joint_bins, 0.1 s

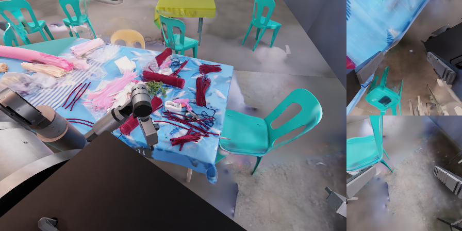R joints 113 -77 -87 -77 16 54 -8, 651 -393 69, 73 0 -68, 0 -100 0, 92. L joints -97 -77 120 -126 -18 125 -9, 395 362 99, -1 1 -100, -50 -86 0, 71. Torso joints 629. Base. Head 36 50. Camera 134 35 760, 52 38 -76, 58 -81 -1

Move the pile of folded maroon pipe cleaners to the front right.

128 128 128 128 128 128 128 255 128 128 128 128 128 128 128 194 128 132 128 126 128 128
